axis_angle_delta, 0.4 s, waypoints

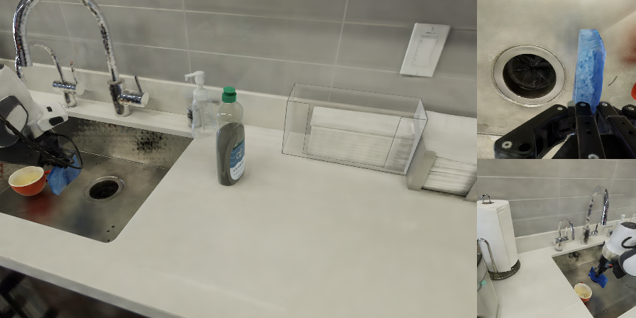R 591 111 -77, 24 3 -97, -13 99 0, 4. Camera 72 -582 494, 76 24 -60, 30 -95 -1

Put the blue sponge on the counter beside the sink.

position: -2.7 -12.7 7.3; rotation: 0.08 -0.73 0.68 0.3; gripper: 0.0
